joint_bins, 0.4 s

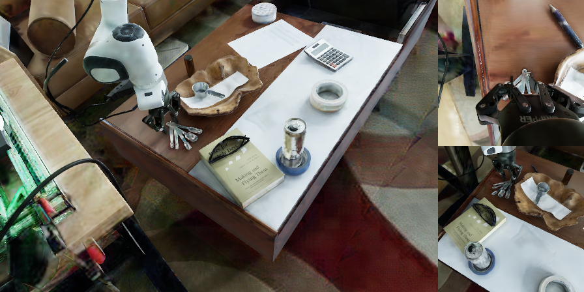R joints -6 79 18 -115 42 204 34, 394 52 23, 6 2 -100, 98 20 6, 48. Camera 158 -594 721, 33 53 -78, 76 -64 -11

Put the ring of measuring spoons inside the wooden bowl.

128 127 128 127 128 128 128 23
